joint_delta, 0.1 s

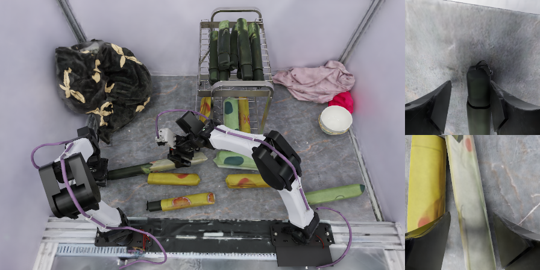R joints 50 123 92 -25 -29 -31, 278 131 58, -6 70 -72, 100 3 -6, 58. L joints 24 91 49 -48 -20 -73, 211 424 19, -13 31 -94, 99 12 -10, 50. Camera -158 12 962, 51 2 -86, 0 -100 -2

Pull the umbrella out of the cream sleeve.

R501472503514471490501 L502498509534561517499
